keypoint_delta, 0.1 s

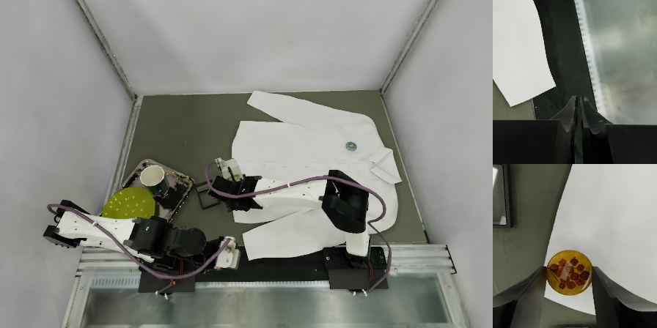R -56 889 367, -17 82 55, 93 -5 37, 43. L -61 794 134, 82 55 -15, -18 0 -98, 3. Camera 953, -3 87 50, 100 3 0

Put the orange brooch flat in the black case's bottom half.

R446482497504487519475493505 L501483501516475508513475499
